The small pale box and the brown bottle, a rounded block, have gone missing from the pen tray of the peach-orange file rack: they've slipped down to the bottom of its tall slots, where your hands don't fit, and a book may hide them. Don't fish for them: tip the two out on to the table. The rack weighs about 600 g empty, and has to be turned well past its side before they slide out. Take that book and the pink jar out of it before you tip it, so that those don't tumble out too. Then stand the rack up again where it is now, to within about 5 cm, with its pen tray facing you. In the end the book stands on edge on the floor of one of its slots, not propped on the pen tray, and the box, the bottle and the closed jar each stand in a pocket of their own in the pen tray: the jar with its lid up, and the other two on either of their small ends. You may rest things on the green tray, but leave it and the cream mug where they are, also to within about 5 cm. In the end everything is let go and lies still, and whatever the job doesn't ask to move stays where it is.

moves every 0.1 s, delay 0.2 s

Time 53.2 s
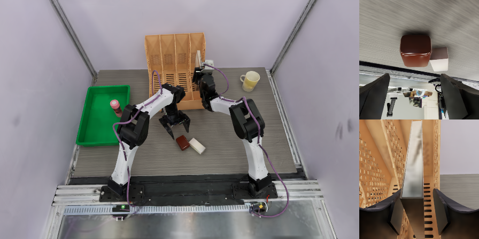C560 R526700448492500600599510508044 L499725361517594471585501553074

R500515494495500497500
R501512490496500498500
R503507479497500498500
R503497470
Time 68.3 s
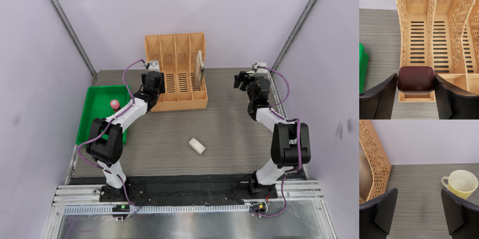C560 R578684425491506599599509508069 L467695417495543590600500506051

L500514499
L501518500
L502525501
L503529503
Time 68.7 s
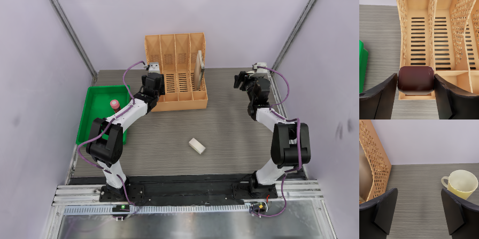C560 R578684425491506599599509508069 L467699416494545589600501506051

L503534505
L504539506
R496502500498499499500 L504540506
R491504500496498499500 L504537506
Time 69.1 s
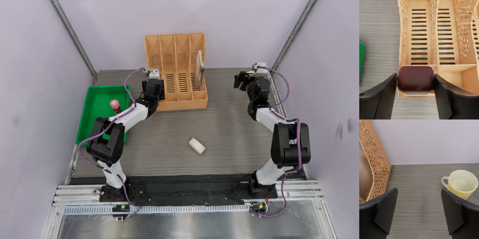C560 R578684425491506599599509508069 L466707414494545589600501506051

R480510499491496499496 L504528506
R470515497487494499500 L504520507503499498490
R460518494483492498494 L504514507503499498490
R457517492481492497500 L504511506
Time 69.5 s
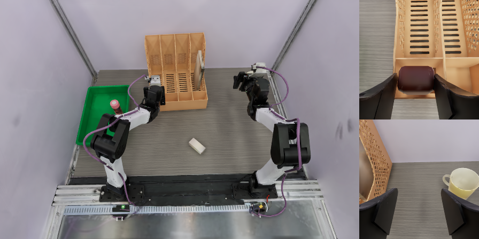C560 R574687425488511599599509511066 L466717414494545589600501506051

R465516492482493497500 L503510505
R467517488480494496500 L503510504
R468520484479494495500 L503510504
R470520483480495495500 L502510503
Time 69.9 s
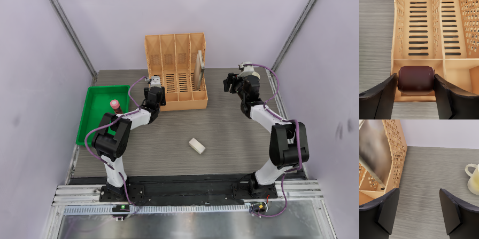C560 R561691422479525594598510519063 L467717415495543590600500506051

R467522480479493494500 L502510503
R468525478477493493500 L502510503
R474523480479494493500 L502509502
R472528479478494491500 L501505501500499500514
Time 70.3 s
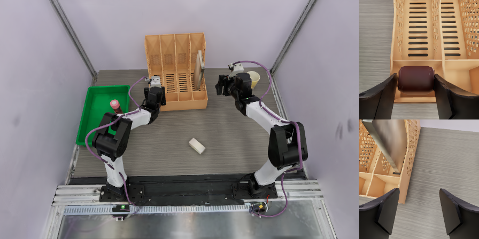C560 R550694417472541587596510526063 L467718415495543590600500506051

R472537477476493490500 L501500501500499500510
R477537479477494490500 L500500500500500500509
R475537477476493489500 L500505498
R476536474476493488500 L501505497497501501500
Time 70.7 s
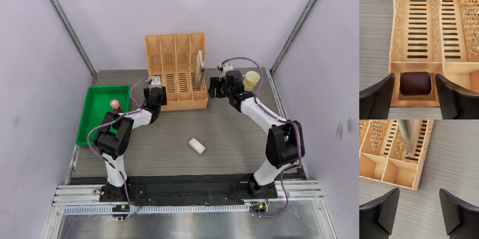C560 R540699412468555577594509533063 L467718416494541591600499507059

R480530478480494489500 L500505497497501501500
R479531472479492488500 L501502496497501501500
R480533468477492487500 L501498494497501501500
R485527473480493488500 L500497494497501501500
